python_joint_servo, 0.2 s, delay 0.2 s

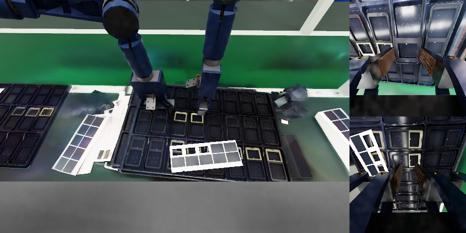R joints -158 -67 83 -67 84 -7, 333 -79 133, 0 0 -100, 99 -12 0, 25. L joints -15 65 -88 77 -71 -72, 361 55 80, 10 -14 -99, 13 98 -13, 48. Torso joints 72. Base. Head 0 57. Camera 22 2 559, 55 1 -84, 0 -100 -1
right.servo_j([-2.760, -1.168, 1.447, -1.161, 1.463, -0.117])
right.gripper.move(0.025)
left.servo_j([-0.257, 1.130, -1.542, 1.347, -1.234, -1.257])
left.gripper.move(0.048)
torso.move(0.072)
base.move(0.000, 0.000, 0.000)
head.move(0.000, 1.000)

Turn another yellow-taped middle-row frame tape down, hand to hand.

right.servo_j([-2.807, -1.153, 1.466, -1.201, 1.439, -0.121])
right.gripper.move(0.026)
left.servo_j([-0.260, 1.276, -1.441, 1.424, -1.335, -1.317])
left.gripper.move(0.043)
head.move(0.000, 0.998)
